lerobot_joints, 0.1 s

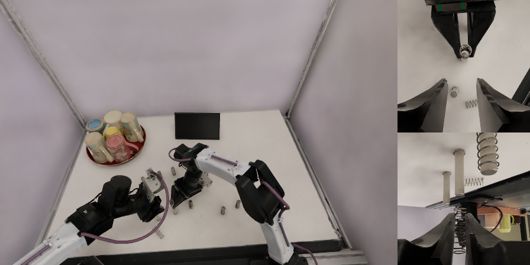R joints 42 118 93 -63 -28 95, 226 49 88, -29 38 -88, -80 -60 1, 14. L joints -38 54 39 -20 16 10, 200 97 145, 41 -69 -60, -85 -53 3, 36. Camera -105 -46 859, 66 -1 -75, -5 -100 -3
{"right_j1.pos": 42.0, "right_j2.pos": 118.5, "right_j3.pos": 93.4, "right_j4.pos": -63.1, "right_j5.pos": -27.8, "right_j6.pos": 95.4, "right_grip.pos": 16, "left_j1.pos": -38.0, "left_j2.pos": 54.0, "left_j3.pos": 38.7, "left_j4.pos": -20.4, "left_j5.pos": 16.2, "left_j6.pos": 10.3, "left_grip.pos": 42}

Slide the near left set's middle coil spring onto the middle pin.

{"right_j1.pos": 42.0, "right_j2.pos": 118.0, "right_j3.pos": 93.1, "right_j4.pos": -63.1, "right_j5.pos": -28.9, "right_j6.pos": 97.0, "right_grip.pos": 0, "left_j1.pos": -41.8, "left_j2.pos": 57.2, "left_j3.pos": 41.4, "left_j4.pos": -16.1, "left_j5.pos": 10.2, "left_j6.pos": 6.4, "left_grip.pos": 42}
